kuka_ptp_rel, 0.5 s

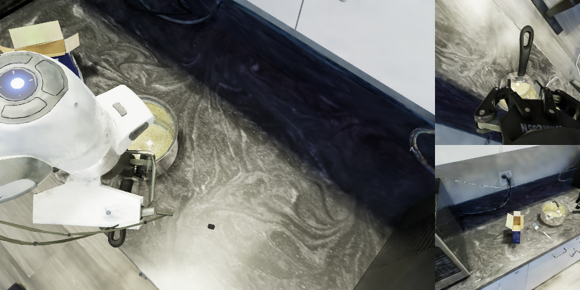R joints -4 21 -10 -117 19 142 -65, 610 -123 151, 13 11 -98, -60 80 1, 60. Camera 534 -402 722, 36 29 -89, 65 -76 1

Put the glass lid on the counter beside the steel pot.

PTP_REL {A1 6.21, A2 4.99, A3 -2.73, A4 11.70, A5 -4.14, A6 -8.11, A7 26.90}
GRIP(60.3)
